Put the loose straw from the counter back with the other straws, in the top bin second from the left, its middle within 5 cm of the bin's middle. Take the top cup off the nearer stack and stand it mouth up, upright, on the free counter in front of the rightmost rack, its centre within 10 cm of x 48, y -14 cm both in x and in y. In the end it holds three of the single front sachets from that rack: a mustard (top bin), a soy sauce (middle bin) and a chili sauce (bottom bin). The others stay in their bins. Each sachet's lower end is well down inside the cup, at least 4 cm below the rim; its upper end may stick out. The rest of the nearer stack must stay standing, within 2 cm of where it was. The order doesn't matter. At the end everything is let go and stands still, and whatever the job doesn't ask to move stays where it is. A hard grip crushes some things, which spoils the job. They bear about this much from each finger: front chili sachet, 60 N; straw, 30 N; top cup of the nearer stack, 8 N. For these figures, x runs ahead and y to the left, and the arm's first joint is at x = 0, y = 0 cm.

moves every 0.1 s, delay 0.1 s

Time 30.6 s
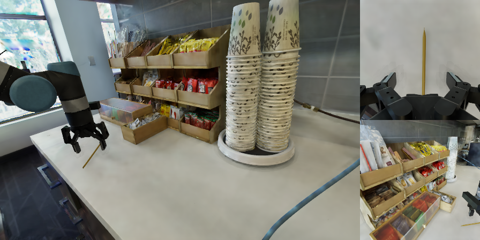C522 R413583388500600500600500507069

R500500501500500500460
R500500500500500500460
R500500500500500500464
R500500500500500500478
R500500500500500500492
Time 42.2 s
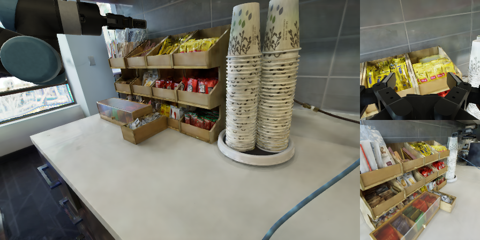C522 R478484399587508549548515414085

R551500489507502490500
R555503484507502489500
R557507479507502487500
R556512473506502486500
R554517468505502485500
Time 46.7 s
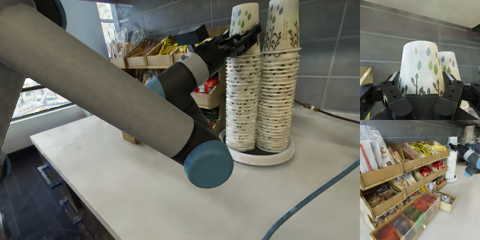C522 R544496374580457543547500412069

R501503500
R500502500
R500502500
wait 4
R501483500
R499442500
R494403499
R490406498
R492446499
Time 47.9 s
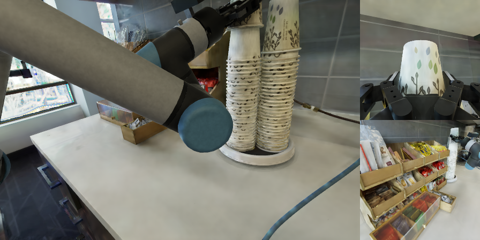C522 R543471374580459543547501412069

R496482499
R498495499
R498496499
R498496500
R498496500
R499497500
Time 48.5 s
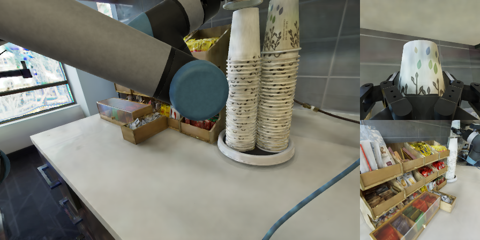C522 R542467374580458543547500412069

R499498500
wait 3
R499500499
R496499497503498503500
R492498494506496506500
R488496491510493510500
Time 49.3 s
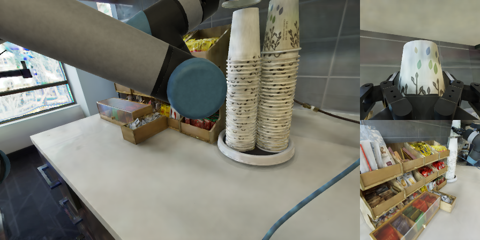C522 R541466373580459543549505413069

R484497488513492513500
R480497486516490516500
R477499485519490517500
R474500484520489519500
R471502484522489520500
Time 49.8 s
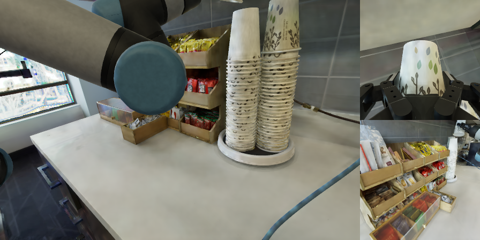C522 R531465367583467545556539427069

R469503485522490521500
R469505486523491521500
R469507487522491521500
R470508489522492520500
R472509491520493518500
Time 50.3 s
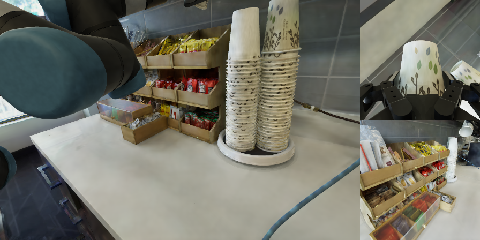C522 R517467361584477548546577456069

R475509492518494516500
R479508493514495513500
R484507496511497510500
R490505498507498507500
R496504499503499503500
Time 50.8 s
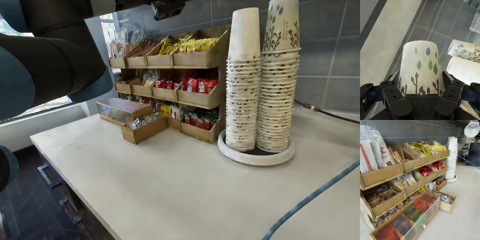C522 R508469359585482549532592478069

R500502499
R501502500
R501502499
R501502500
R501502500
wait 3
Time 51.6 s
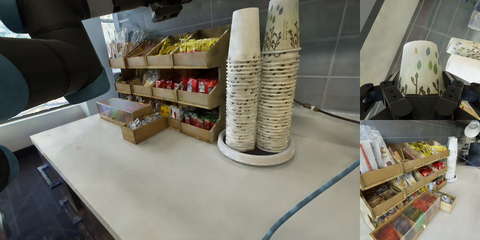C522 R508470359585482550532592478069

hold
R501503500501500502500
R503511500504499505500
R507522501507498509500
R510534502511497513500
R512544503514497517500
R512554504518497521500
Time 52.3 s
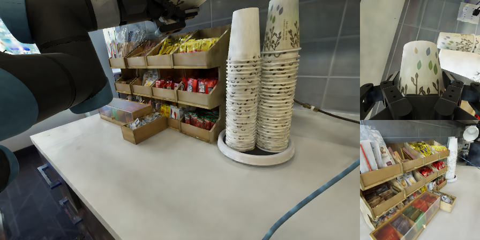C522 R511481359586489550518598491069

R511562505520497524500
R510569506523497527500
R507573506524498529500
R504577507525499531500
R499578507526501532500
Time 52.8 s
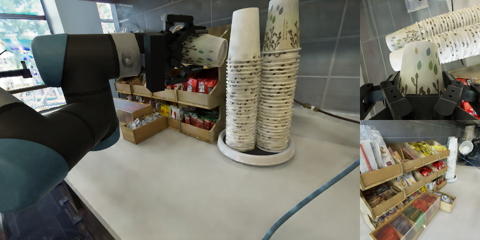C522 R515512361585507553475593527069

R495578508526502533500
R491577508526503533500
R488574507525504532500
R485570507524505531500
R483564507522505529500
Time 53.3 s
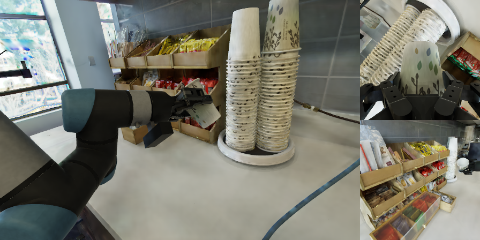C522 R511547364579527555440551561069

R481558507520505528500
R481551506517506525500
R482543505514506522500
R485535505511505517500
R488525503509504513500
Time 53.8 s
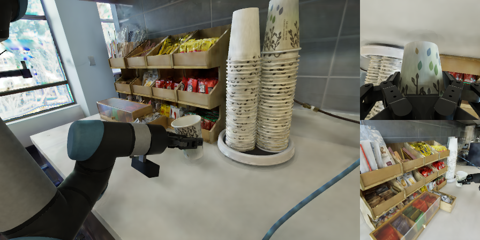C522 R503570367571540558434508575069

R492515502505502508500
R496506501502501504500
R499502501
hold
hold
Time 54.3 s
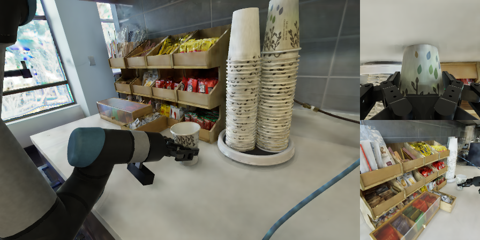C522 R502574367569543558436500577069

hold
R500499501500500499516
R500499500500500499516
R500499500500500500514
hold
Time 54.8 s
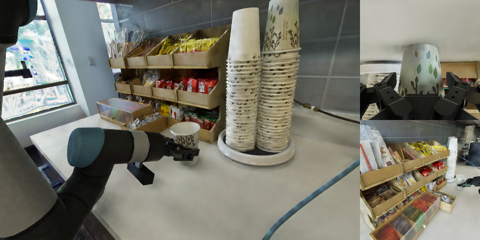C522 R501574367569543558436500577085

hold
hold
hold
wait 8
R498494498499500498500
R492480492496501495500
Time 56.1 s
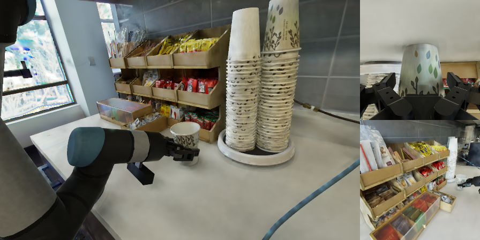C522 R501573367569543558436500577085

R482462483492503490500
R471448476488505486500
R461444472485506484500
R456447472484506484500
R455456475485505485500
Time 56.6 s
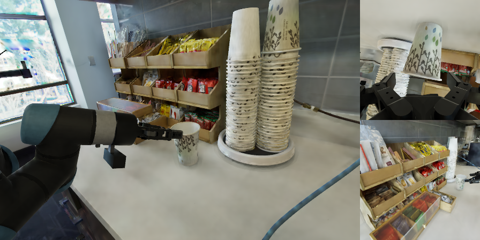C522 R488552358581537545444528578085

R462468480488505488500
R474482487492503492500
R489493494496502497500
R497499498
hold
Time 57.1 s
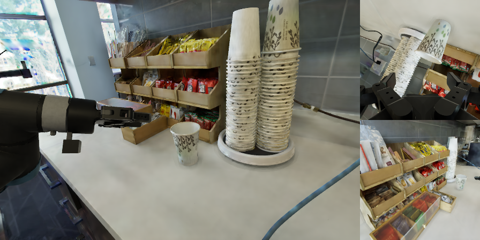C522 R477543352587533537451543576085

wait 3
R502501500
R507501500497500500500
R516501500493501500500
R524501501488502500500
R531501503485502501500
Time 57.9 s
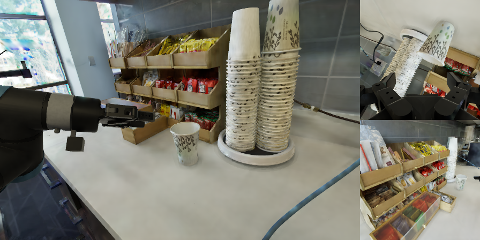C522 R482544352587535533452548573085

R535499507481502501500
R537496511478502501500
R537494516475502501500
R536490521473501501500
R533486527471500501500
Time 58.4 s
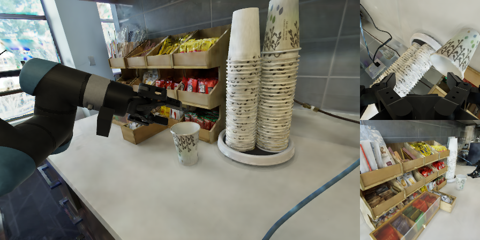C522 R498541357587546516453570553085

R528480532469500500500
R521475536468500500500
R514469540467499500500
R507464542467499500500
R500461544468498499500
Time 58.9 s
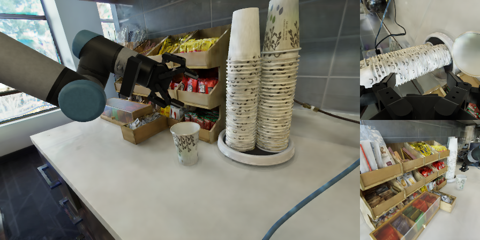C522 R508529373587549491452587512085

R493459544470499499500
R488458542472499499500
R485458539474499499500
R484462534478499498500
R485468529482499498500
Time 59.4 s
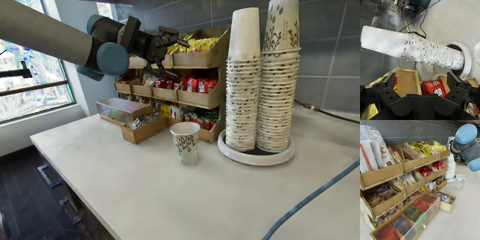C522 R503509391588539473454584473085

R487476522487499499500
R492486514492499500500
R496495507496500500500
R500500503
hold
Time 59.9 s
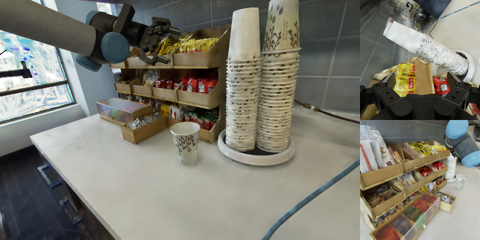C522 R499503397588535469455581462085

hold
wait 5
R505501501
R511503502
R514504502
R515504502
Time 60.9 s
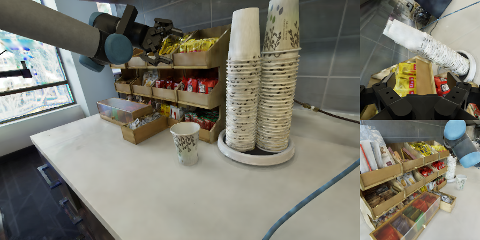C522 R502504398588535469455581462085

R515504502
R516504502
R515504501
R516504501
R515504501
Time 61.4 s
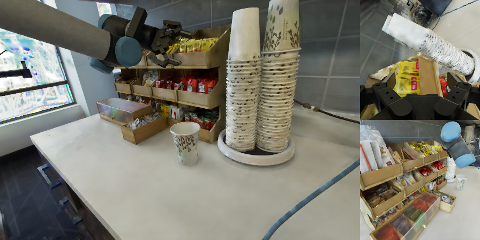C522 R509506399588535469455580462085

R512505503
R508506504
R504506503
R502505500
R499503498
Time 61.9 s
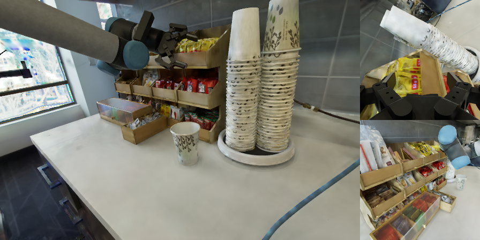C522 R512508400588535469455581462085

R499504498
R498503497
R498502497
R496501495
R494500493
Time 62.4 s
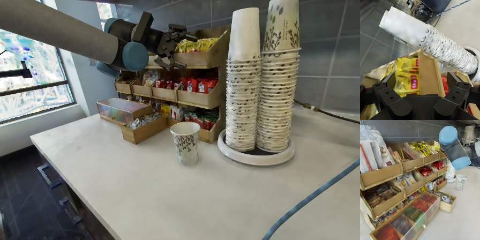C522 R511508399589534469455581462085

R492500491
R492500490
R492500491
R493500491
R493501492
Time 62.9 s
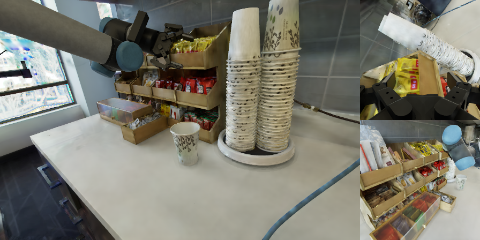C522 R508508396588535469455581462085

R494501492
R495497494498500502500
R497492496496500505500
R501488500493500509500
R504486503490500512500
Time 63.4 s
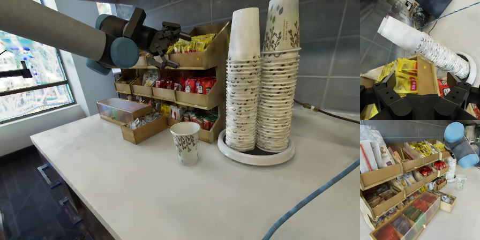C522 R506506395586538467450576458085

R503490502493500509500
R504489502492500509500
R504488503491500510500
R505488504491500510500
R504491502491500511500
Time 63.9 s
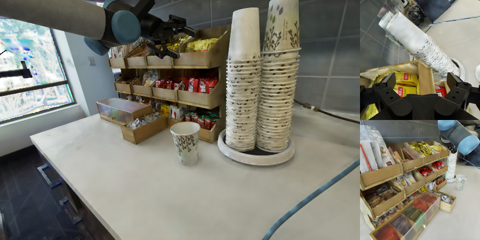C522 R509501397579547461439559448085

R503492502489500513500
R502489505488500513460
R501488508490500511460
R501488509492500510460
R501491507494501507460
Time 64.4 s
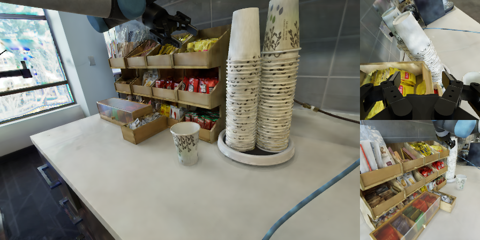C522 R509496399569554453430538440055

R501498504495501506469
R501503502495500506482
R501505501494500507495
R501505500495500506500
R501504500496500504500
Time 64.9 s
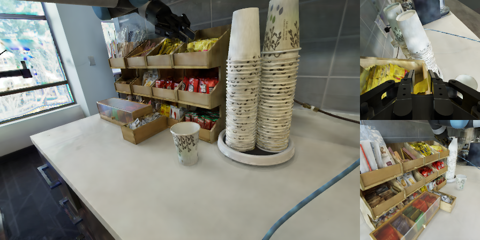C522 R510497401563557447426524437024

R501503500498500503500
R501503500498500502500
R501503500498500502500
R501503500
R501503500499500502500
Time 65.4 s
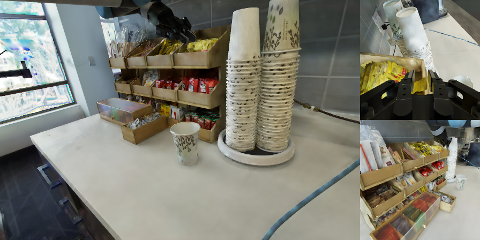C522 R510498401562557446426520436024

R501503500499501502500
R501503500498501502500
R501503500
R501503500498500502500
R500503500
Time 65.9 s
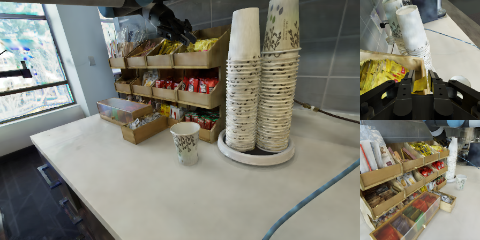C522 R510499401560558444425517436024

R500504500498500502500
R501503500
R501502500
hold
hold
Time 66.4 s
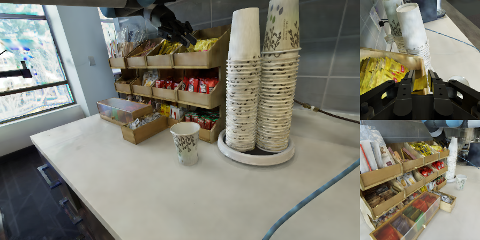C522 R510500401559558443424514436024

hold
R500502498503500498500
R500503497505500495500
R500503495506500493500
R500502495506500493500
R500500496504500496500
R501499499503500497500
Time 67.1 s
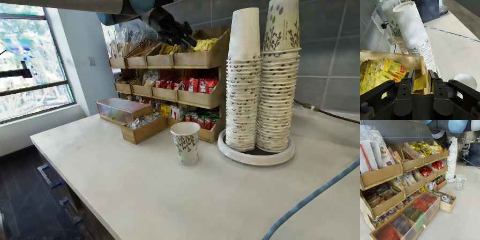C522 R511502400564557448426526437024

R502498500502500498500
R503498501502500497500
R502498501502500498500
R502498501502500498500
R502500501502500498500
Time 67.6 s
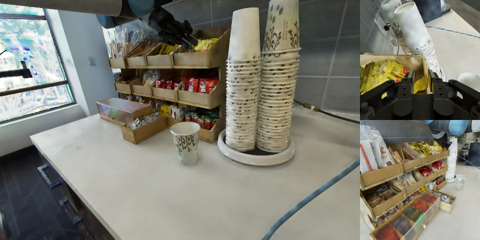C522 R512501401566556450427530438024

R502499501502500497500
R502500500502500498500
R502499501502500498500
R502499501
R502499501502500498500
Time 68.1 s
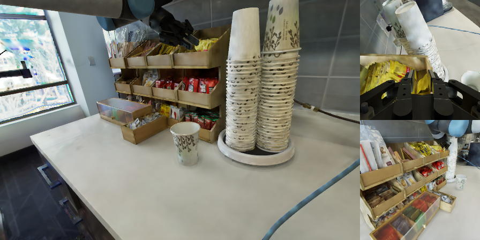C522 R513501402568555451428534439024

R502500501502500498500
R502500501502500497500
hold
hold
hold
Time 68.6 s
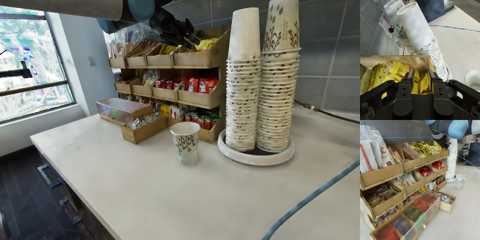C522 R513501402569554453429537440024

hold
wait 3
R500499500500500500476
R500499500500500500476
R500499500500500500478
R500499500500500500492
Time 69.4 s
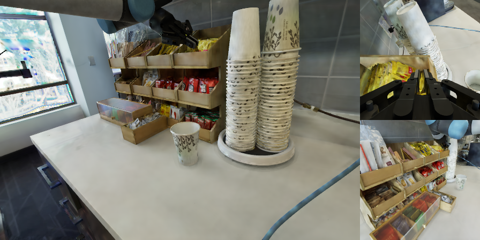C522 R513501402569554453429537440004

hold
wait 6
R500494500497501501496
R500488501494501502496
R500484502491502503496
R500485502491502504496
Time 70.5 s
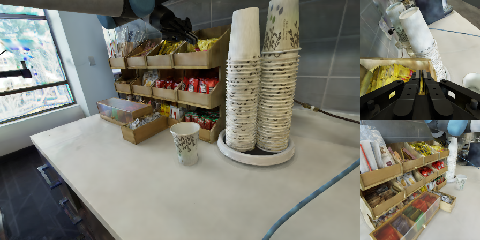C522 R513497402567553448428532438004

R500489502493501503496
R499489502492501503496
R498489502491501503496
R499486502489501504496
R499487502490501504496
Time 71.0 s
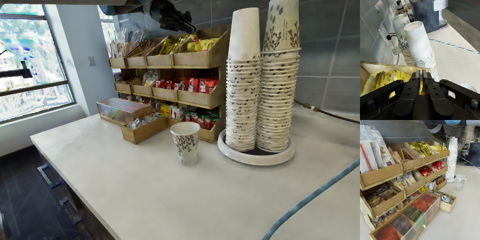C522 R512490402563549440425519437004

R496489499489501505496
R492491497489500506496
R490493496489500507496
R494497498493500504496
R498501501497500502496
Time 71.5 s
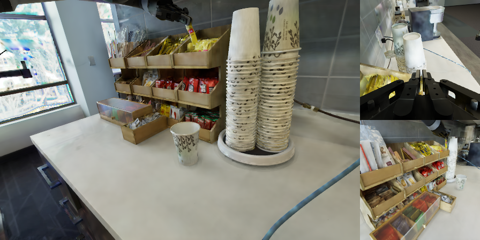C522 R509484401559544432424502436004

R501503502
R500502502
R500503501
R500503501
R501502501
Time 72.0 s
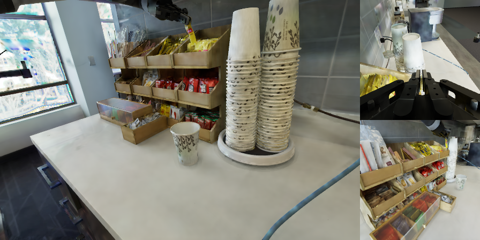C522 R509485401559544432424502435004

hold
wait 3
R500501498
R501505494501500502496
R501510487502499505496
R502515479504498508496
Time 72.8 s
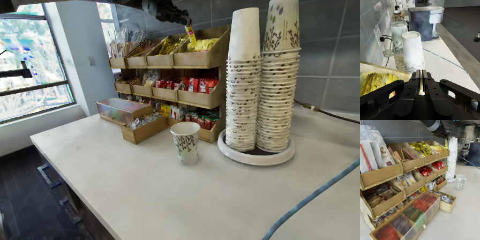C522 R510487400558546433424500435004

R501519472505497509496
R501522468506496510496
R499525466506494511496
R497527464507491511496
R495528463508489510496
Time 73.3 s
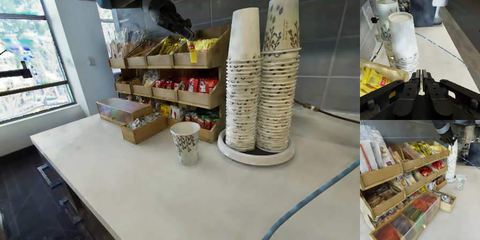C522 R510499386554561442430494428004

R493528463508487508496
R492527465507485506496
R489526467506484504496
R488523470505484503496
R486520473504484501496
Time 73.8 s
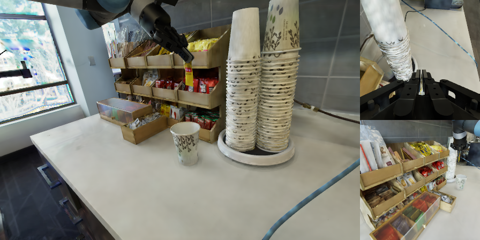C522 R505513370560572465452497412004

R486517476503484499496
R485514479502486498496
R487510483501488498496
R489507487500491498496
R493504492500495498496
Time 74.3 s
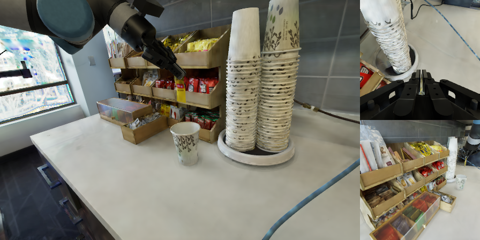C522 R500519363567571478469500405004

R497501496
R499499498
R500498499
R500498499
hold
